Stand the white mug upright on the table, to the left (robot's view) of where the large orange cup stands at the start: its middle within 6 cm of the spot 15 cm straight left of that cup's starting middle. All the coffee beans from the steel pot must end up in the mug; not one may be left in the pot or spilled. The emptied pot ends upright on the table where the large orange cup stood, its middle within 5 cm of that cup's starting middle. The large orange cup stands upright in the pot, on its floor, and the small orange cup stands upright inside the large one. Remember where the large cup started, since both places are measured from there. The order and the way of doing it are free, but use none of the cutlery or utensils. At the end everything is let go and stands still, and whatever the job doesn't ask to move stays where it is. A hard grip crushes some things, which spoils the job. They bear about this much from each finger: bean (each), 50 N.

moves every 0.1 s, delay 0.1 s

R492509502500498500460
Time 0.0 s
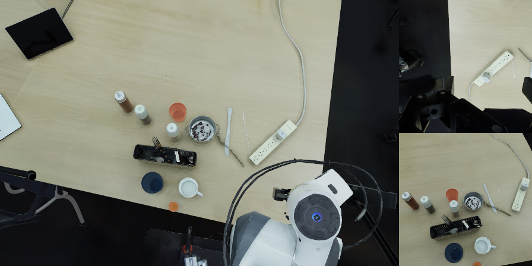C575 R571708261527595514405524520088e510650140

R484518504499497501460
R474527506499494502460
R468533509499493503470
R467533509500492503480
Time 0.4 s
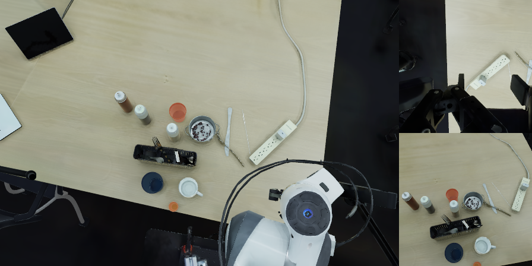C575 R567713261526596512404524516058e510650140

R466534509500491503491
R465534509500490504500
R466533509499489504500
R465534509499488505500
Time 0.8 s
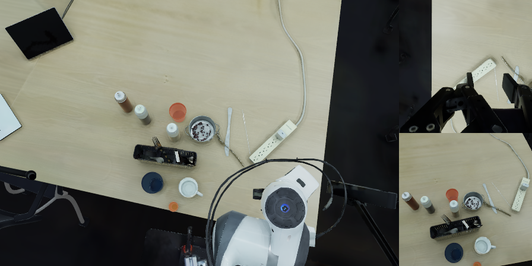C575 R557723263523597512403522507044e512650139

R465534510499486505500
R466534510499486505500
R466535510499485505500
R466535510499485505500
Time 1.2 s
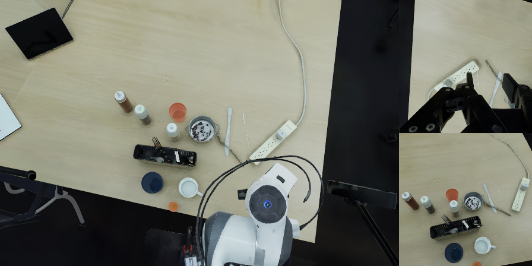C575 R548733265518598513402519495044e515650140

R467534510499485506500
R466535510499484506500
R466535510499484506500
R467535510499484506500
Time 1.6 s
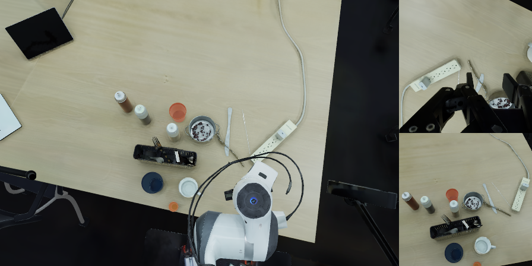C575 R538744267512598513403515480044e518648144

R466535510500484506500
R466536511500484507500
R467535510500484507500
R467536510500485506500
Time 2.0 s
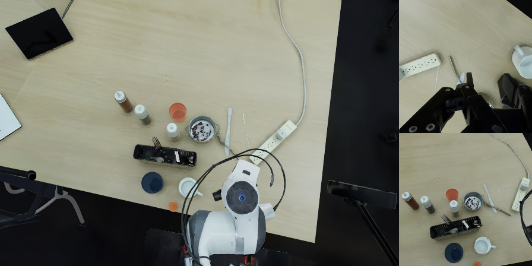C575 R528754269506599513407510465044e521646150

R467536511500485506500
R467535511500486506500
R467536511501486506500
R468536511501487505500
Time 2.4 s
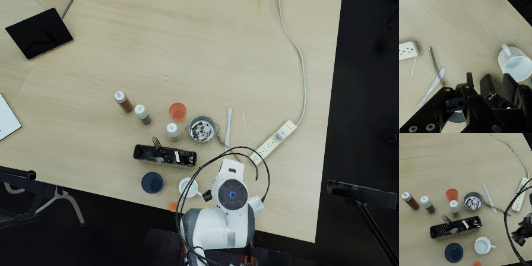C575 R518764271499599513412505452044e523643159

R469536510501487505500
R470535510501489504500
R472532510501490504500
R476529510501492503500
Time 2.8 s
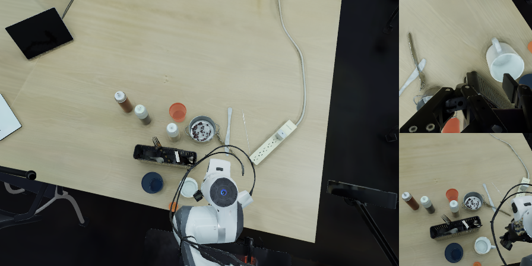C575 R508774273493599513419502442044e523642171

R481524509501493502500
R487517509501495502500
R489513509501496501500
R491509510501497501500
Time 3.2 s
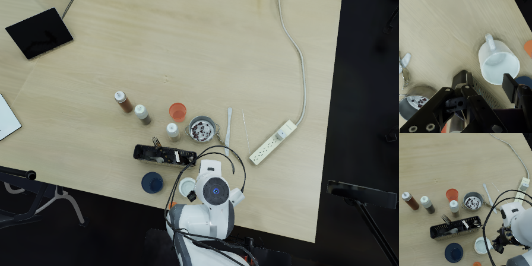C575 R502782274491599512423501437044e521642180

R491508510501498501500
R492507510501498502500
R493507510
R493507510501498501500
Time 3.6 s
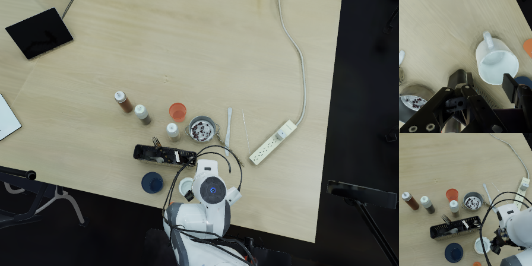C575 R500784274490599512423500436044e520642183

R493507510
R494505509
R496503508
R498501508
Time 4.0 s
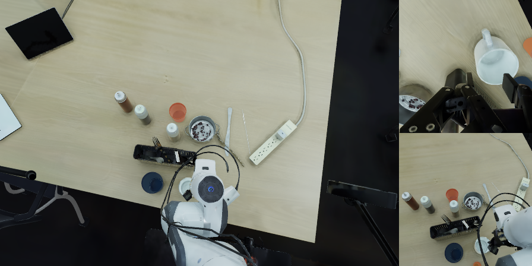C575 R498786275490599512424500435044e519642186

R499500508
R499499508
R499499507
R499499506
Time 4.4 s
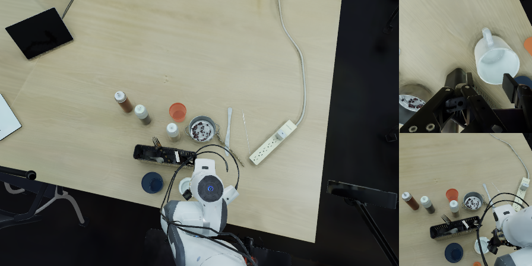C575 R498787276489599512424500435044e519642187

R500500504
R500500502
hold
hold
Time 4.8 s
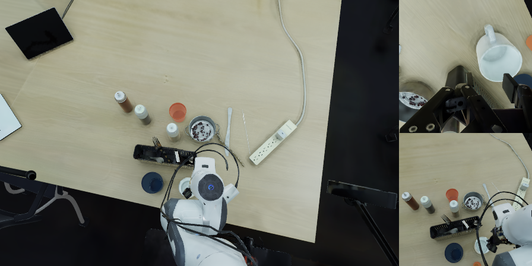C575 R498787277489599513425500434044e518643188

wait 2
R498509501
R497518502
R495528504
R495534506
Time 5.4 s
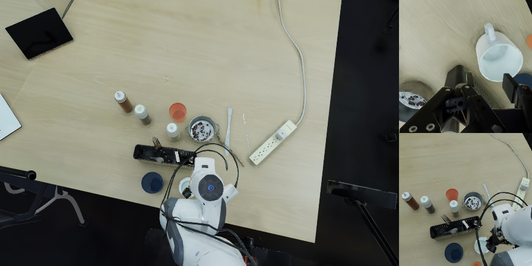C575 R497788277488598513424500435044e517643190

R496536508
R496534509
R496525508
R496521506
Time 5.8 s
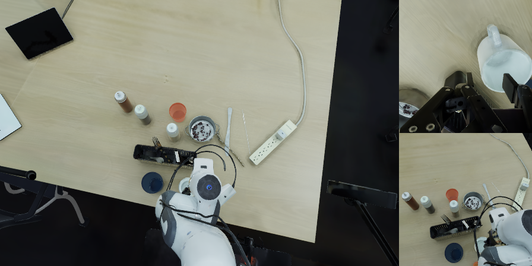C575 R496798278489598513424500435044e512646200

R496517504
R497514503
R498511503
R500510503
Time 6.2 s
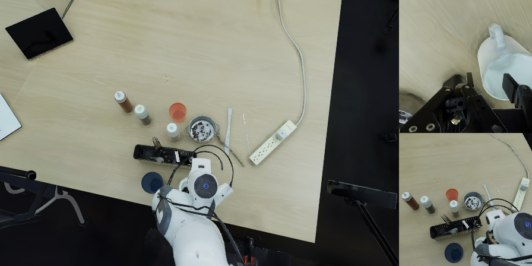C575 R495803279489599513425500434044e508648206

R500509503
R500509502
R500510502
R500508502
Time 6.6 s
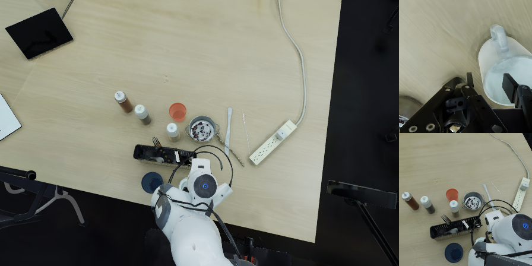C575 R495806279490599513425500434044e507650209

R500506502
R500503503
R499501503
R499499502
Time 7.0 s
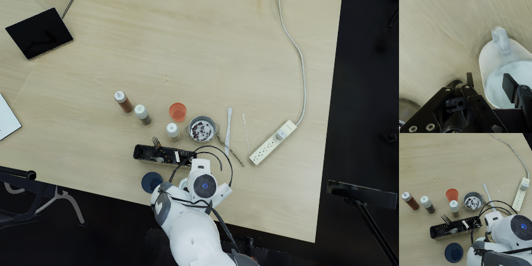C575 R495808279490599512425500434044e506651211

R499499502
hold
hold
hold
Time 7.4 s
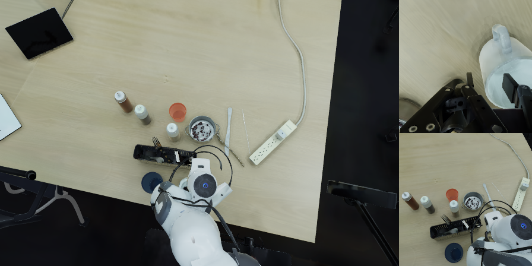C575 R495808280489599513424500434044e507651212

hold
hold
hold
R500500499500499500460
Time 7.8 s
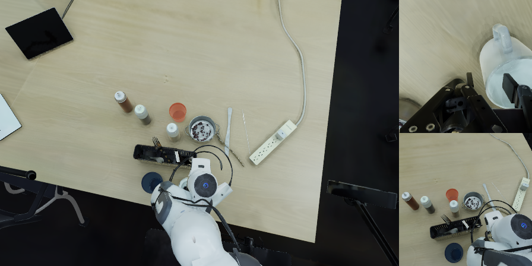C575 R495807280489599513424500434044e507651212

R500499499500499500460
R500499499500499500460
R500499499500500500471
R500499499500500500481
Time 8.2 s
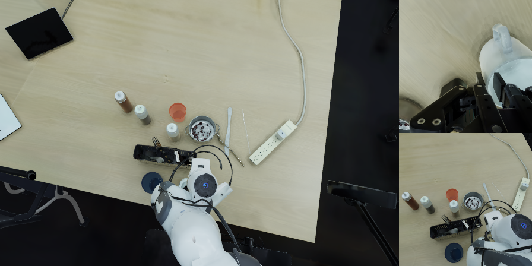C575 R495807280489599513425500434014e507651212

R500499499500500500491
R500487499500500500491
R500474499500501500491
R499452500500503501491
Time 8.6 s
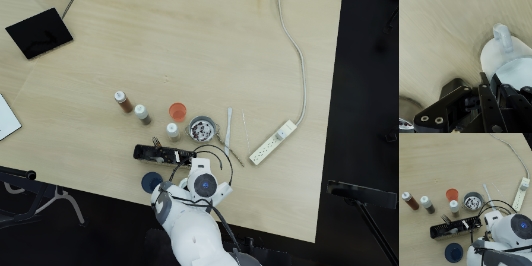C575 R496807281490599513425501434010e508650209

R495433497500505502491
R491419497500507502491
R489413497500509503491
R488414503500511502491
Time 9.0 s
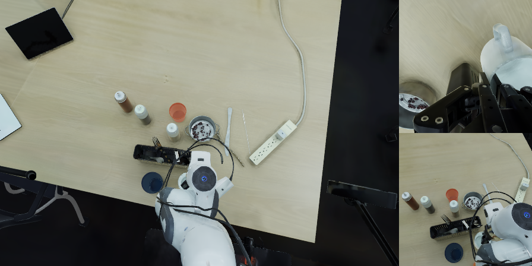C575 R495793284491599514423502436009e513646200

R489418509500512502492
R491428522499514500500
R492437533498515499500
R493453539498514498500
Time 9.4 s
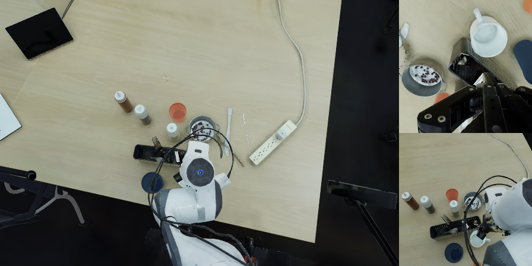C575 R490768289489598516417500445000e520642183

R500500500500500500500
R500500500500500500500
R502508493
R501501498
